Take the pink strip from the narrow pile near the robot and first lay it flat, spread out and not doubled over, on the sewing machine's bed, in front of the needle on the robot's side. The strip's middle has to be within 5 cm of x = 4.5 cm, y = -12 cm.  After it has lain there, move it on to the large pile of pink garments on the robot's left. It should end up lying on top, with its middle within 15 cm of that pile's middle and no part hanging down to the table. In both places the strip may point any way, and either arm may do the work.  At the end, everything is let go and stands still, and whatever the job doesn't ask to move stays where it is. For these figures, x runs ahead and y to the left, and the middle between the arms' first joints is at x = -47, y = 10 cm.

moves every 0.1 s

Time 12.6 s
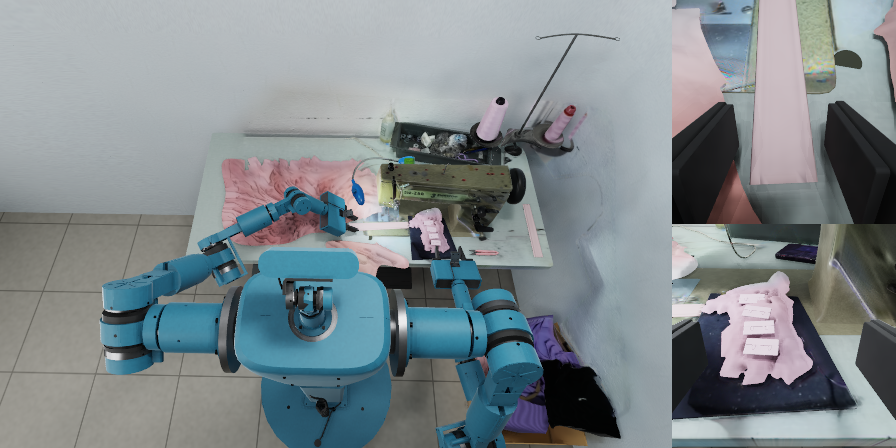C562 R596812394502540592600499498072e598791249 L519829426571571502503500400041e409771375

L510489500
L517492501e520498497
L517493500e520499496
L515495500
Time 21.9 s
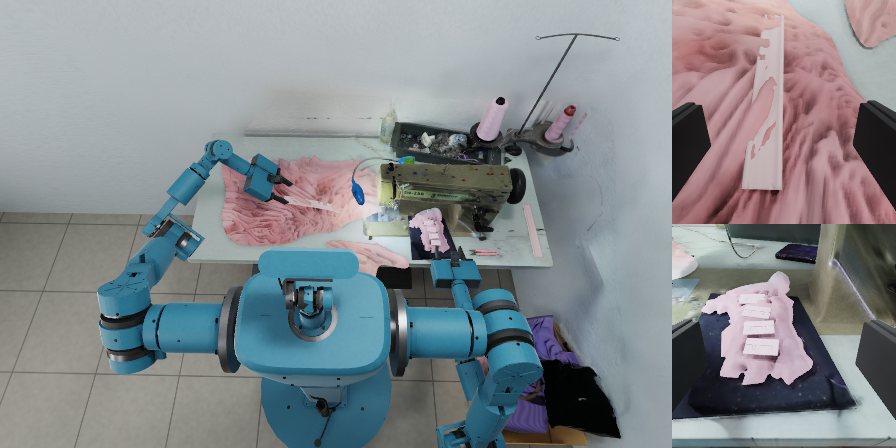C562 R596812394502540592600499498072e598791249 L456805444570571492487501401069e371757383

hold
hold
hold
hold
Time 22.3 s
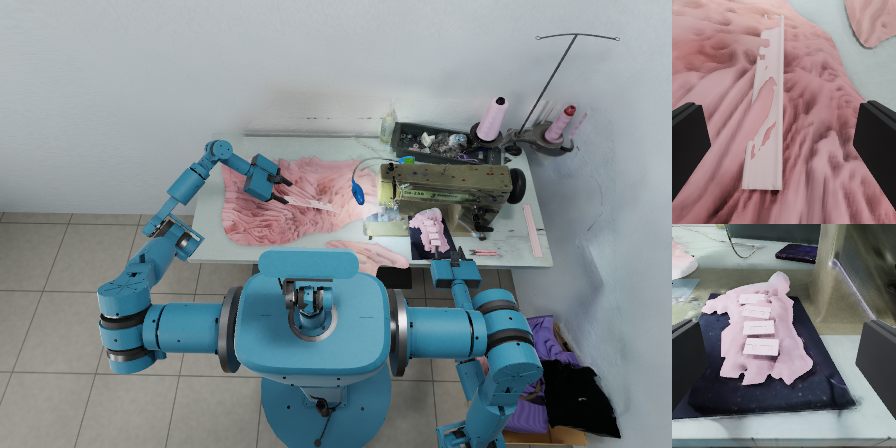C562 R596812394502540592600499498072e598791249 L456805444570571492487501401069e371757383

done
